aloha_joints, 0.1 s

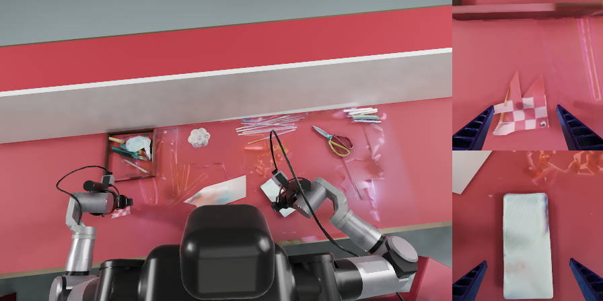R joints -11 -64 28 -123 -49 66 -79, 299 -258 75, 28 20 -94, 57 -82 0, 98. L joints 1 42 6 -101 40 81 82, 302 419 34, 23 2 -97, 7 -100 0, 77. Camera 45 -28 1230, 37 -1 -93, -4 -100 -1
[0.017, 0.736, 0.101, -1.769, 0.706, 1.411, 1.433, 0.75, -0.187, -1.120, 0.494, -2.152, -0.855, 1.158, -1.376, 0.95]

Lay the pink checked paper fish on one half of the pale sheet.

[0.011, 0.724, 0.088, -1.741, 0.694, 1.386, 1.442, 0.74, -0.187, -1.120, 0.494, -2.152, -0.855, 1.158, -1.376, 0.95]
